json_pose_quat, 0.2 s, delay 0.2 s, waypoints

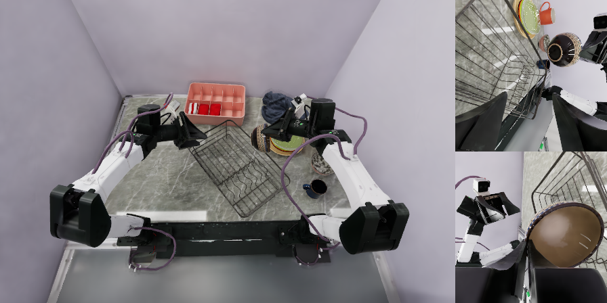R 309 -141 280, 51 78 -37, 8 -47 -88, 5. L 303 96 236, 40 -83 -38, -15 -47 87, 71. Camera -126 10 857, 51 -2 -86, -1 -100 2
{"right": {"position": [0.309, -0.141, 0.280], "rotation": [0.503, -0.822, 0.103, -0.248], "gripper": 0.005}, "left": {"position": [0.303, 0.096, 0.236], "rotation": [0.512, 0.830, 0.040, 0.216], "gripper": 0.071}}

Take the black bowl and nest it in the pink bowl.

{"right": {"position": [0.303, -0.215, 0.237], "rotation": [0.324, -0.914, 0.085, -0.230], "gripper": 0.000}, "left": {"position": [0.291, 0.154, 0.235], "rotation": [0.351, 0.913, -0.037, 0.204], "gripper": 0.086}}
